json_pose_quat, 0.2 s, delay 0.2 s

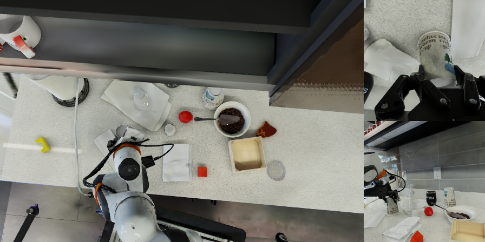R 376 302 91, 39 31 -87, -60 80 1, 64. Camera 232 20 1462, 19 5 -98, 27 -96 0
{"arm": {"position": [0.376, 0.302, 0.091], "rotation": [0.244, -0.307, 0.916, 0.088], "gripper": 0.064}}

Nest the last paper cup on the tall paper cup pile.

{"arm": {"position": [0.378, 0.299, 0.091], "rotation": [0.241, -0.304, 0.918, 0.087]}}
